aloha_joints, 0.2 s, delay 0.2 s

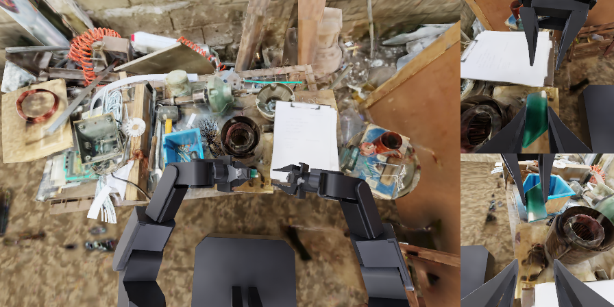R joints -40 22 30 -81 -49 59 53, 473 -40 228, 17 82 -55, 98 -11 14, 39. L joints 44 -24 -32 79 56 -62 -58, 477 50 249, 12 -81 -58, -99 -4 -15, 24. Camera 374 99 885, 25 1 -97, 4 -100 0
[0.774, -0.410, -0.556, 1.378, 0.974, -1.088, -1.013, 0.24, -0.695, 0.386, 0.523, -1.415, -0.853, 1.022, 0.925, 0.39]

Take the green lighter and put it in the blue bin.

[0.647, -0.492, -0.453, 1.556, 0.939, -0.846, -1.045, 0.00, -0.665, 0.388, 0.441, -1.311, -0.779, 1.189, 0.681, 0.33]
